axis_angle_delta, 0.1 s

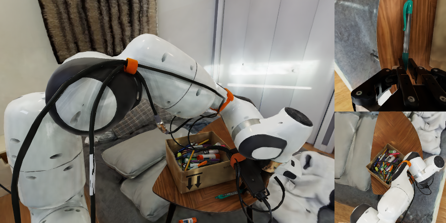R 458 -285 22, 7 24 -97, 61 76 24, 10. Camera -58 -335 566, 72 53 -45, 58 -82 -3

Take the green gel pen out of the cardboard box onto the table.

position: 0.2 -0.2 -0.4; rotation: 0.03 -0.82 -0.57 1.9; gripper: 0.0
